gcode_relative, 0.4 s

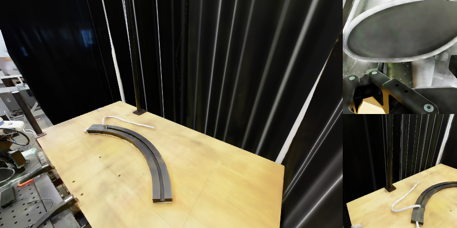R 110 248 20, -9 -5 -99, -50 87 0, 88. Camera 243 -503 480, 67 57 -49, 64 -77 -3

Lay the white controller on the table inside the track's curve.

G91 G1 X0.0 Y0.3 Z0.4
